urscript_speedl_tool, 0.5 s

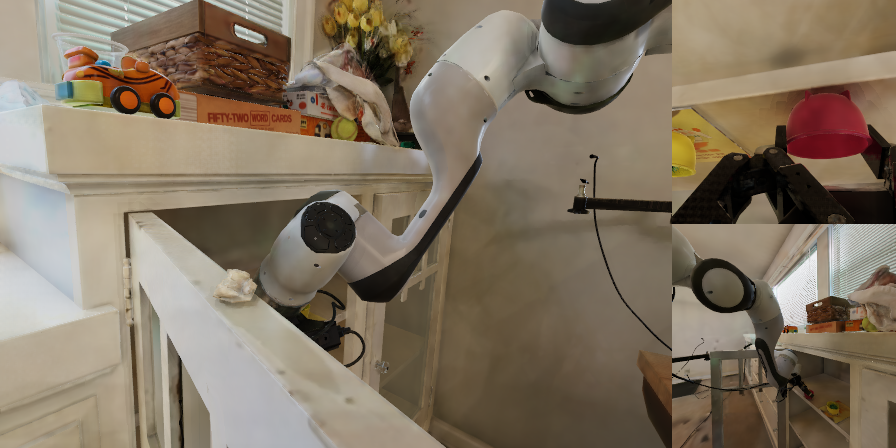R -148 325 604, -42 71 56, -80 0 -60, 57. Camera -31, 1 18 98, 100 -6 0

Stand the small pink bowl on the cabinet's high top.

speedl(in_tool([0.009, -0.025, -0.121, -0.01, 0.00, -0.01]), a=5)
rq_move(207)
